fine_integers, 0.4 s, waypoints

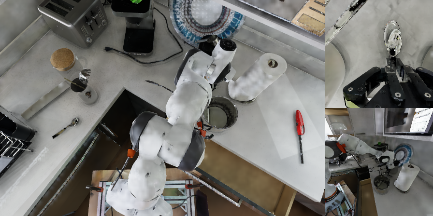R 574 -336 39, 1 1 -100, 100 6 1, 16. Camera 85 -85 1015, 34 0 -94, -1 -100 0
57430,-33611,3850,-21487,-22904,-177,1577

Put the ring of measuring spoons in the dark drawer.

56591,-33035,15335,-24550,-21942,-801,35
